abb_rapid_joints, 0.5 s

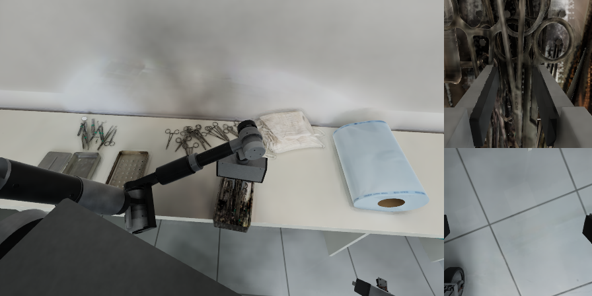R joints 91 -75 -88 -80 17 61 -6, 466 -430 -210, 34 0 -94, 0 -100 -1, 82. L joints -113 -97 140 -96 -15 115 -72, 517 135 45, 0 0 -100, 27 -96 -1, 21. Torso joints 544. Base. Head 25 50. Camera 139 34 723, 58 26 -77, 43 -90 2
T_ROB_R: MoveAbsJ [90.7,-75.1,-87.6,-79.7,17.3,61.4,-5.5], vmax, fine, tool0;
T_ROB_R: g_MoveTo 81.8;
T_ROB_L: MoveAbsJ [-113.2,-97.0,140.3,-95.5,-14.8,115.5,-71.5], vmax, fine, tool0;
T_ROB_L: g_MoveTo 21.3;
Set_torso [544.2];
Set_base [0.0,0.0,0.0];
Set_head [24.9,49.9];

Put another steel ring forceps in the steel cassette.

T_ROB_L: MoveAbsJ [-115.1,-98.1,139.6,-97.8,-15.9,119.8,-72.3], vmax, fine, tool0;
T_ROB_L: g_MoveTo 45.1;
